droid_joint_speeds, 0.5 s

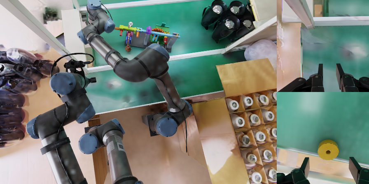R joints -58 -145 -53 -68 105 105, 749 145 42, -8 25 -97, -96 -28 0, 66. L joints -72 -57 -127 -72 86 16, 350 184 260, 26 0 -97, 0 -100 0, 23. Camera 140 -14 994, 13 -11 -99, -18 -98 8

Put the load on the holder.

[0.02, -0.05, -0.03, 0.09, 0.00, 0.02, 0.25, 0.00, 0.00, 0.00, 0.00, 0.00, 0.00, 0.74]
